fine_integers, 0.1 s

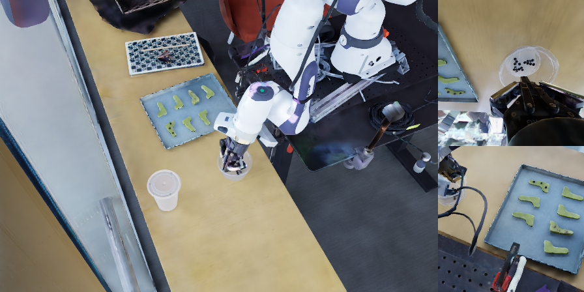R 539 169 34, 29 2 -96, -10 99 -1, 6. Camera 849 869 1241, -22 -54 -82, -93 38 0
53881,16914,3434,-1504,28402,58,564

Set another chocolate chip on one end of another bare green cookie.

54020,10853,9780,-1522,28970,199,3
